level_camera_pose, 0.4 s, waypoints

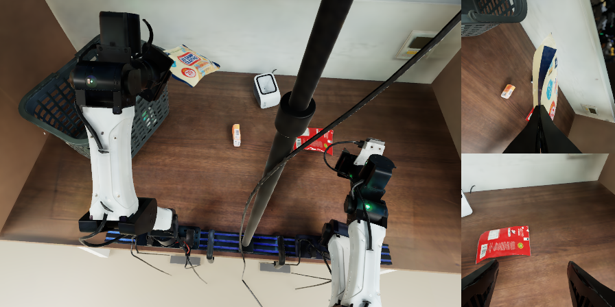R 384 715 408, 27 42 87, 96 0 -29, 64. L -145 454 479, 19 63 75, 53 -71 46, 2. Camera 913, 1 87 50, 100 -1 0
R596679352527542587596500471064 L464613370519563575553429546002

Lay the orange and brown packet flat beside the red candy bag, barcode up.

R596679352527542587596500471065 L479637377518580557584457533000
